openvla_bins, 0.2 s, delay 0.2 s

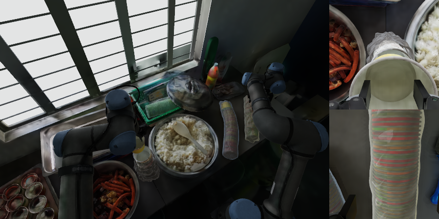R 652 -44 1274, -2 66 75, 97 19 -14, 88. L -132 145 804, 4 58 82, 85 -45 27, 50. Camera 1129, 0 -62 -78

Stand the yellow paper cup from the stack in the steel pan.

128 128 128 128 128 128 255 95 112 175 126 127 129 146
